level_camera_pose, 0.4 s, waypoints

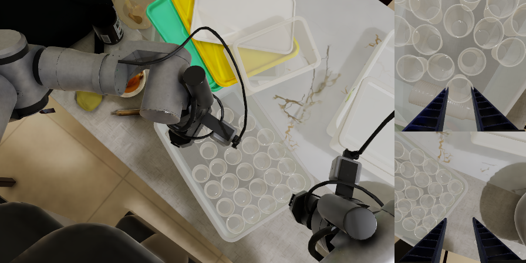R 230 670 1, 8 97 25, 94 0 -33, 46. L 0 774 174, 21 97 -12, -51 1 -86, 39. Camera 821, 0 97 23, 100 0 0
R558668250508597525594500467046 L500693293521597488449501414039

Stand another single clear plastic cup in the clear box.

R558668250508597525594500467047 L500695293521597488449500414054
